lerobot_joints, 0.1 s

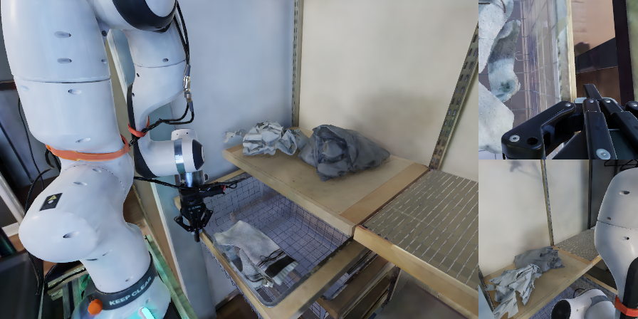R joints -28 9 57 -164 -34 144 -25, 212 113 -140, -21 -33 -92, -98 12 18, 0. Camera 10 -436 415, 52 72 -45, 79 -61 -8
{"j1.pos": -28.4, "j2.pos": 9.4, "j3.pos": 56.8, "j4.pos": -164.0, "j5.pos": -33.5, "j6.pos": 144.2, "j7.pos": -24.7, "grip.pos": 0}

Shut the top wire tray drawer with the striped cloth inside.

{"j1.pos": -26.0, "j2.pos": 12.1, "j3.pos": 51.4, "j4.pos": -160.2, "j5.pos": -42.4, "j6.pos": 144.3, "j7.pos": -20.5, "grip.pos": 0}
